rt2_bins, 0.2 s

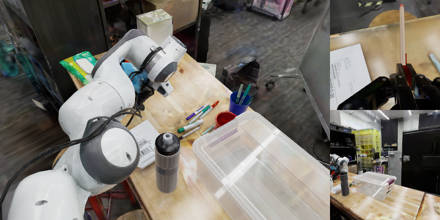R 402 621 63, -55 20 -81, 29 96 4, 11. Camera 159 -11 772, 38 57 -73, 83 -55 0

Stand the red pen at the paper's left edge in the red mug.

0 128 128 127 128 128 127 254
